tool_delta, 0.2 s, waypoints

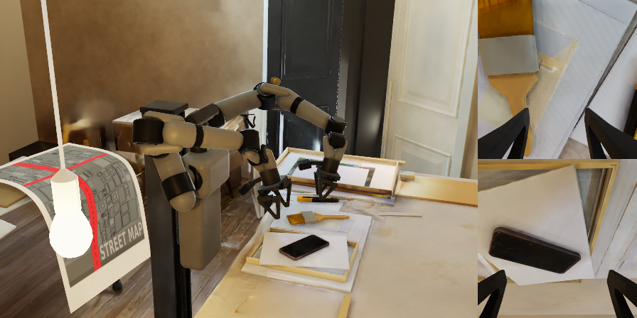R 129 708 1497, 32 94 -13, 38 0 92, 89. L 281 755 1715, -25 97 -5, -7 4 100, 48. Base. Camera 834, 0 34 94, 100 0 0

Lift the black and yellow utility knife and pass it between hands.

R500500500500500500501 L509521501502494508501 B500500500
